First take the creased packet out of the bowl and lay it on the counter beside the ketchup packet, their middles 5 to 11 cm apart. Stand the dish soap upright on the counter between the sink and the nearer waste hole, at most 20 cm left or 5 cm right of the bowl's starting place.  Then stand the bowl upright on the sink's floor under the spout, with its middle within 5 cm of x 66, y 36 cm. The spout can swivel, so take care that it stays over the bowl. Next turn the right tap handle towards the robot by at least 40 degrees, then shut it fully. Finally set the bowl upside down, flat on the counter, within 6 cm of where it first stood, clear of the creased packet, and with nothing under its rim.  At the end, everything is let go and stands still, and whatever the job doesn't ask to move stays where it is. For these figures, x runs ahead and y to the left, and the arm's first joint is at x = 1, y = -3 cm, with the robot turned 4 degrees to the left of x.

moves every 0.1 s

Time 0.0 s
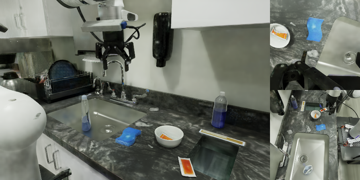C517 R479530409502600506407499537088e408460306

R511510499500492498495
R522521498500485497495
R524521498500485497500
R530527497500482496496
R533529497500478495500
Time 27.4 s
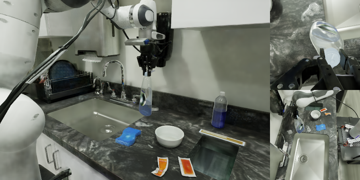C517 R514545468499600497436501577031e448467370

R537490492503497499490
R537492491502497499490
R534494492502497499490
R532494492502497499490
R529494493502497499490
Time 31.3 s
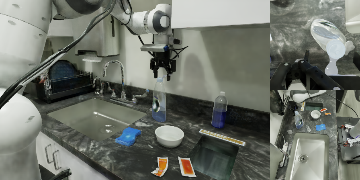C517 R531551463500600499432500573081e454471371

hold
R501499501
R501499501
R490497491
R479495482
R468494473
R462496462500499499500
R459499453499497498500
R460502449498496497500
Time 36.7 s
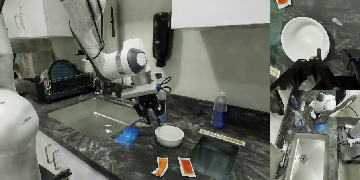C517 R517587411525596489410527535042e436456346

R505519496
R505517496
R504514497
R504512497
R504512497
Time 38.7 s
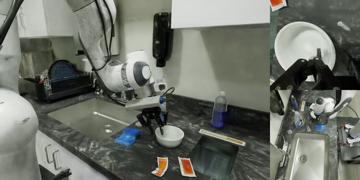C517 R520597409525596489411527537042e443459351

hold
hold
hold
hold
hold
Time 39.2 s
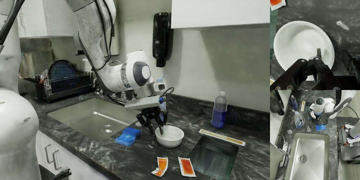C517 R520597410525596489411527537042e442459351

R500500500500500500460
R500500500500500500460
R500500500500500500461
R500500500500500500471
R500500500500500500481
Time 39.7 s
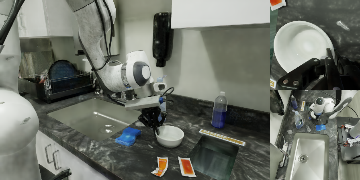C517 R520597410525596489411527537007e442459351

R500500500500500500492
R500500500500500500495
R500500500500500500495
R500500500500500500495
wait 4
R494479506500497500495
R487458513500495500495
R476454521500493500495
R465456524500492500495
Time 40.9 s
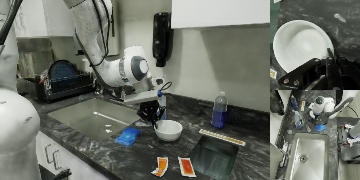C517 R518590415527596491410529534006e439458350

R457465525500491501495
R453478523500491502495
R451488521499491502495
R451493519499492502495
R463495510499495502495
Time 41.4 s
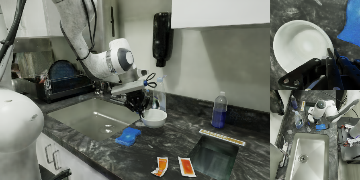C517 R503585427529596495407529523006e433456347

R464495511500496502495
R463494512500495502495
R458494517500494502495
R464493512500496501495
R463494513500496501495
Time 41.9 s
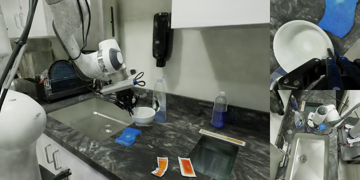C517 R492586435529596498405528515006e432456348

R462494514500496501495
R459494518500495501495
R467494512499496501495
R467495514499496501495
R466495516499495501495
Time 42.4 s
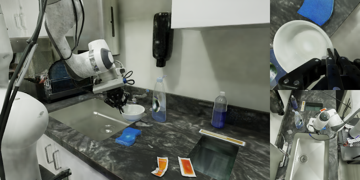C517 R479586442529596501404528508006e430456350

R462496521499495501495
R470496517499496501495
R470498520499496501495
R469499522499495501495
R465500526499495501495
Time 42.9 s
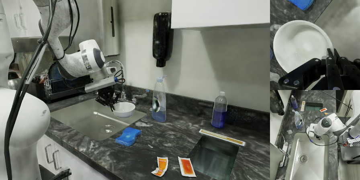C517 R467586450528596505404528501006e428456352

R472500520498496501495
R473502522498496500495
R473503525498495500495
R470505529498494500495
R477503523498495499495
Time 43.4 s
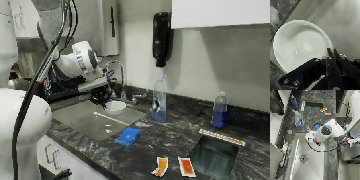C517 R455588459526596508404527494006e429458358

R479506525498494499495
R479508528499494498495
R477510533499493498495
R481507526499495499495
R481510529499494499495
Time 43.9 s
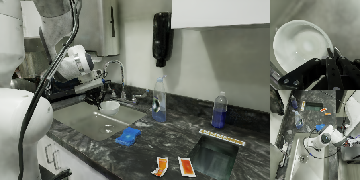C517 R447592469526596510405527486006e429462366

R482512532499494499495
R480515537500493499495
R484512530500494499495
R484515532500494499495
R485516534500494499495
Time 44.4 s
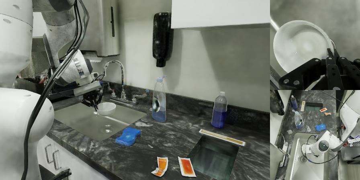C517 R440598479526596512406528478006e431467376

R483519539501493499495
R487514532501494500495
R487517534501494500495
R488518537501493500495
R486521542501492499495
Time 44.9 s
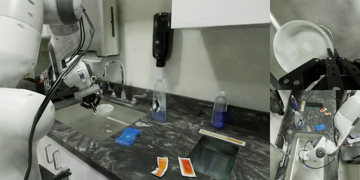C517 R435606489525596514408528472006e431474386

R488516534501493500495
R488518536501493500495
R489519538501492500495
R487520542501490499495
R490515535501492499495
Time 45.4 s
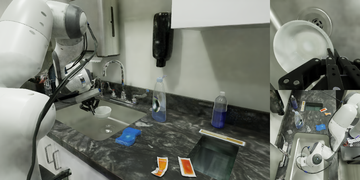C517 R430614500524596516410528466006e431484395

R490519535501492499495
R492522536501492499495
R492524538501492499495
R494519532501493499495
R496520527501494499495
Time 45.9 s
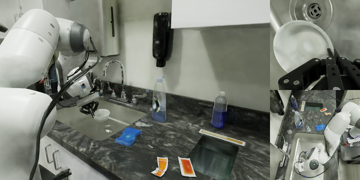C517 R426624510523596518413529461006e430495403

R499518521501495499495
R501516518501496499495
R501513516501497500495
R501510514501497500495
R501506513501497500495
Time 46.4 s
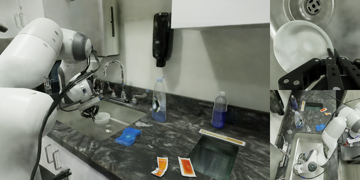C517 R425632513523596518413529460006e430502407

R500504512501497499495
R500501511501497499495
R500501510501497499495
R500502509501497499495
R501501508501497499495
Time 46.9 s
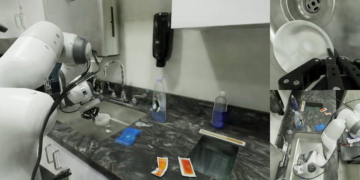C517 R425634514523595518413529459006e430505408

R501500507501497500536
R501500505501497500536
R501500505501498500534
R500500504500498500524
R500499504500498500514
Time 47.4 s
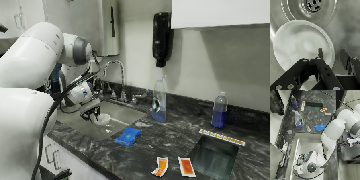C517 R426635515523595519414529459040e429506408

R500498504
R499499502
hold
hold
hold
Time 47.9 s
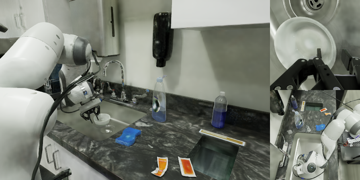C517 R426635516523595520415530457042e429505408

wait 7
R497478492500502501500
R494456484501503501500
R504447477503511503500
R514446467504518504500
R525454461504524505500
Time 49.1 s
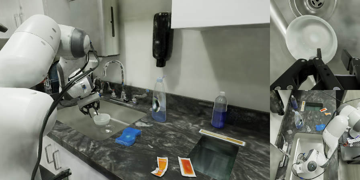C517 R426623515523595521410529467042e430498404

R532463458505527506500
R534469458505528507500
R533472459506528507500
R532472460506528507500
R531471461506528507500
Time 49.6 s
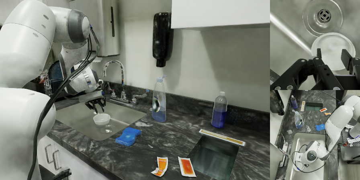C517 R439613507522595521403523500042e433486396

R530470461506529507500
R529470461506529507500
R529471461506529507500
R529471462506528507500
R529472464506528507500
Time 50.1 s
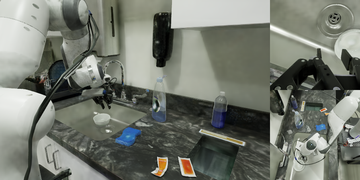C517 R452603500521595521407513534042e435477389

R529472466506528506500
R528473470507529506500
R527474473507529507500
R527475478507529507500
R528476481506528507500
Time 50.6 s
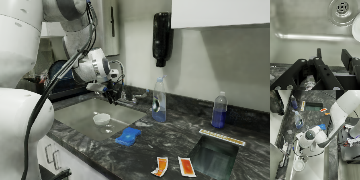C517 R464594495521595522423502564042e436472382

R529477486506528507500
R529478489506529507500
R529478494505529507500
R530478500505529507500
R530479505504529507500
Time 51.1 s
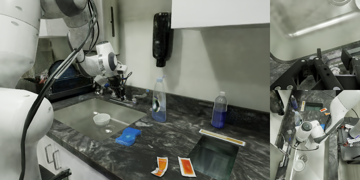C517 R476586496521595525449489585042e437470380

R531480509504529507500
R531482512504529507500
R532484516504529507500
R533487518504529508500
R534487520503529508500
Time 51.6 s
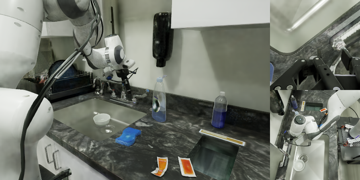C517 R487577503521594526481478596042e439472382

R536489521503529508500
R535491522503528507500
R527496517502522506500
R524503515501517505500
R521507513500514505500
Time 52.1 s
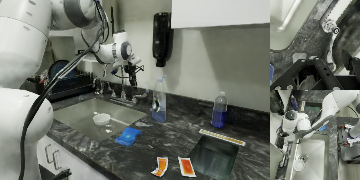C517 R498573510522594526507471596042e442478387

R520508511500512504500
R519508509499511504500
R516507507499509503500
R514506505499508503500
R512505503499508503500
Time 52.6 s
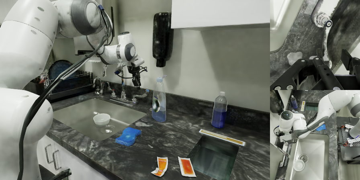C517 R503575515522594527515470594042e445483391

R511505502498507503500
R510505501498507503500
R510505501498507503500
R508504499498506503500
R506504498498505502500
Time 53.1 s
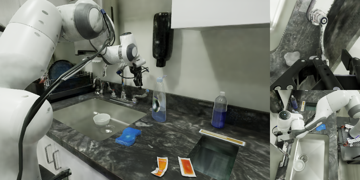C517 R506575517522594526519469593042e446486394

R505503496498505502500
R503503495498505502500
R503503494498504502500
R503503493498504502500
R503502494498503502500
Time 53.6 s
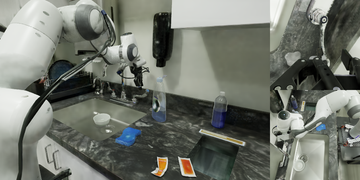C517 R506576517522594525522470593042e446487394

R502501496499502501500
hold
hold
R498500501
hold
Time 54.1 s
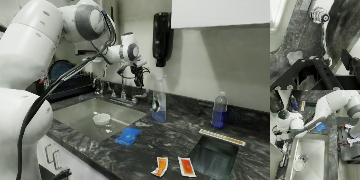C517 R507576516522595524523471593042e447487394

hold
hold
hold
hold
R502512501
R504523503499498500500
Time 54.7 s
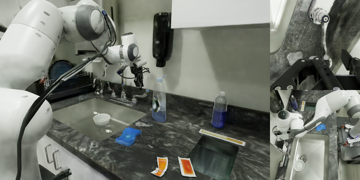C517 R507577516521595524523471593042e447488394

R504522504
R504525506
R504523507
R504519507501498498500
R504516507502498498500
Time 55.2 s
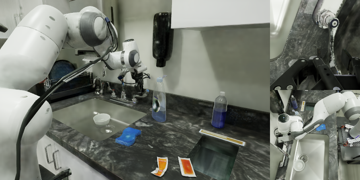C517 R507586516520596521524474594042e448492397

R504514507502498498500
R504511506502498498500
R504510506503498498500
R503508506503498498500
R503508505503498498500
